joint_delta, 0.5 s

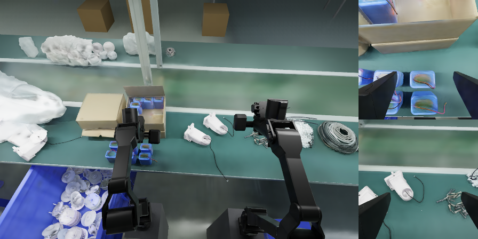R joints 1 69 74 -43 -1 -1, 352 -212 302, 79 2 -61, 4 -100 1, 86. L joints 11 73 59 -45 6 8, 318 262 168, 53 0 -85, 1 -100 1, 69. Camera -123 65 876, 61 3 -79, 6 -100 1

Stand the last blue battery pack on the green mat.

L500500505494500500501
